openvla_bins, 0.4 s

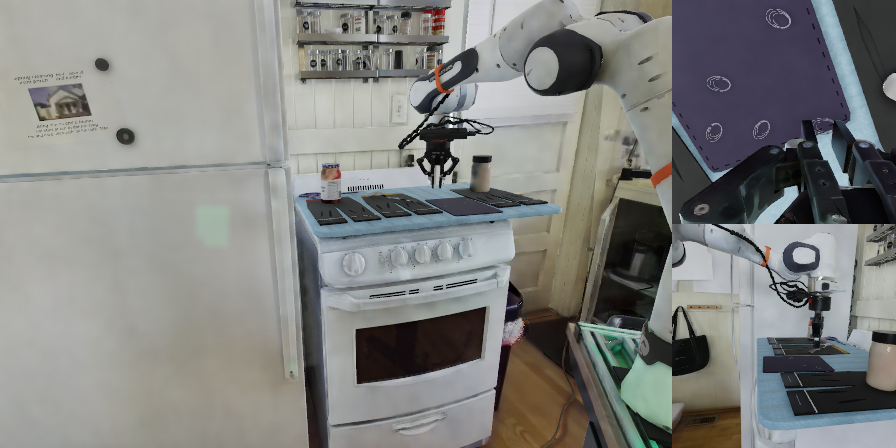R 327 -129 1127, 4 96 28, -97 -3 24, 18. Camera 311, -4 -96 -28

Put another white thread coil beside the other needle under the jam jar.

128 128 128 128 128 128 0
